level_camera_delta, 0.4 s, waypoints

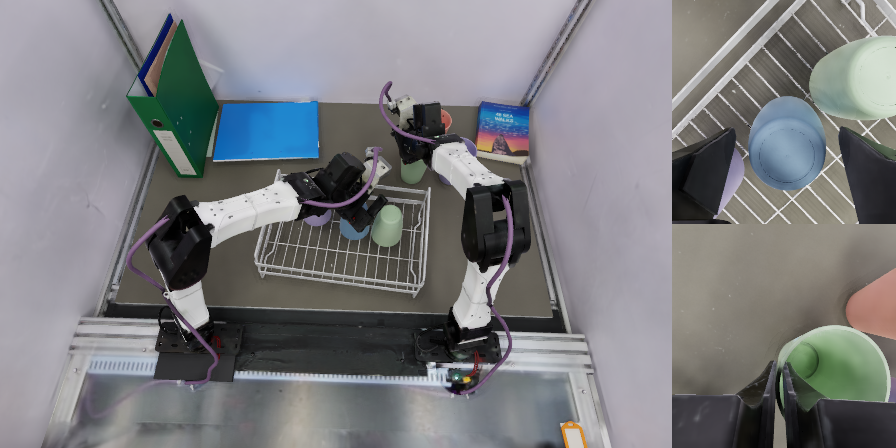R 179 848 675, -24 69 68, 90 -10 42, 6. L 53 829 490, 54 72 44, 63 1 -78, 85. Camera 970, 0 88 47, 100 0 0

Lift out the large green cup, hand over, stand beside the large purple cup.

R500504500500501501494 L499512499499500501501
